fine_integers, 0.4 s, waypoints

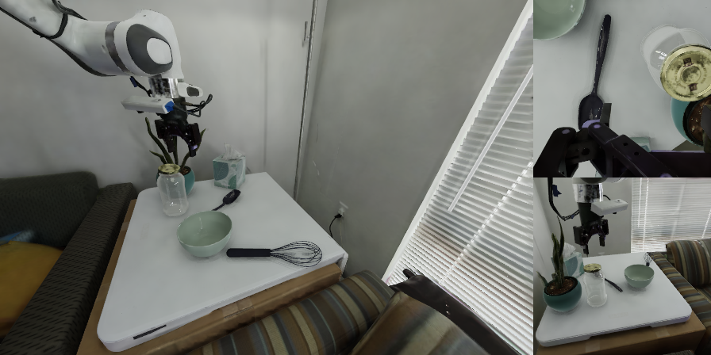R 744 220 226, 4 0 -100, -20 98 -1, 83. Camera 403 -304 439, 77 46 -45, 53 -85 5
74447,22038,22571,-3064,30815,-27,8268

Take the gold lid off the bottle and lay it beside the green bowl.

71677,25826,20631,-3949,31195,2,8796
